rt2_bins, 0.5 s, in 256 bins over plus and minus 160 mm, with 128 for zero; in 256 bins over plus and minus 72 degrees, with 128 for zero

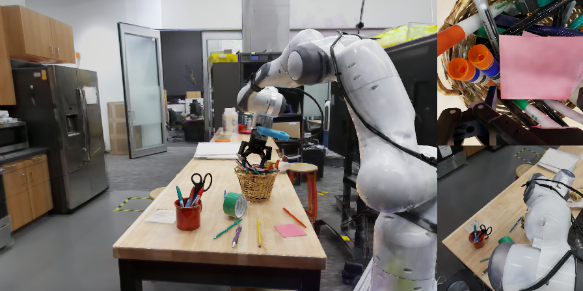R 568 -311 120, 7 24 -97, 43 87 25, 85. Camera -50 657 421, 63 -76 -18, -77 -64 -1

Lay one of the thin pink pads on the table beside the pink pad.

0 128 128 128 128 127 128 0
